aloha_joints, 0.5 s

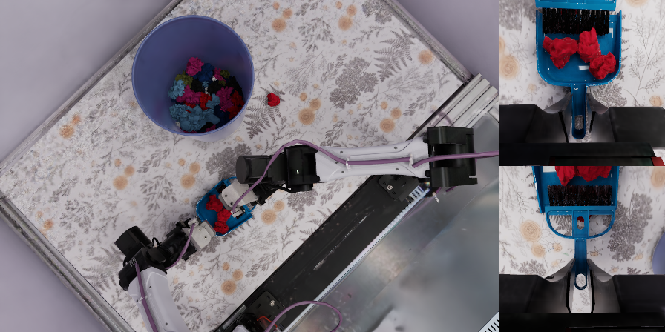R joints 48 107 76 -35 -14 -30, 255 21 68, 9 47 -88, 99 -15 2, 18. L joints 2 104 58 -53 46 102, 277 219 25, -8 -73 -68, -99 11 -1, 21. Camera 271 37 970, 3 -3 -100, -70 -72 0
[0.037, 1.814, 1.020, -0.933, 0.810, 1.788, 0.24, 0.841, 1.859, 1.332, -0.607, -0.252, -0.523, 0.21]

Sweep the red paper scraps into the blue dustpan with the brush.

[0.032, 1.763, 1.032, -0.935, 0.845, 1.744, 0.00, 0.744, 1.694, 1.312, -0.810, -0.292, -0.627, 0.00]
